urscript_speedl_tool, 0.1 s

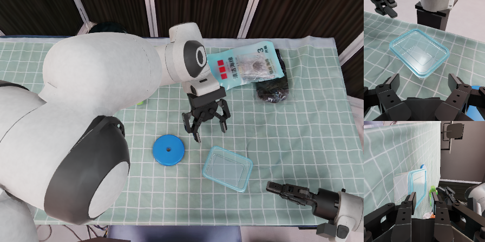R 274 728 81, -89 28 35, -27 -96 8, 26. L 103 736 242, 28 67 -69, -92 -1 -39, 78. Camera 837, 2 93 36, 100 -2 0

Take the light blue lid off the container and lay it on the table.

speedl(in_tool([0.002, -0.002, -0.003, 0.01, 0.04, 0.00]), a=5) # right
rq_move(178) # right
speedl(in_tool([0.000, 0.000, 0.000, 0.00, -0.02, -0.04]), a=5) # left
rq_move(20) # left
